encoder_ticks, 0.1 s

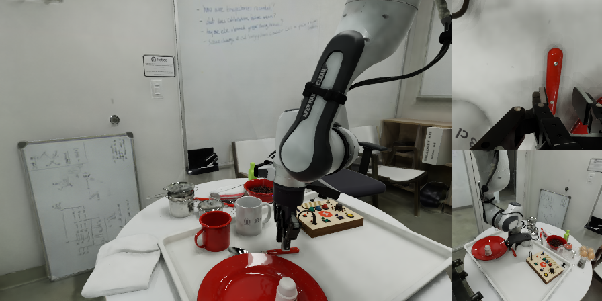R joints 2 50 6 -118 -5 169 -58, 541 99 43, 1 7 -100, -93 37 1, 34. Camera 128 485 429, 85 -46 -24, -48 -88 -2
2066,2613,2121,702,1990,3966,1392,34

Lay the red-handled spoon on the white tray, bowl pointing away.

2080,2637,2107,719,1986,3973,1399,34
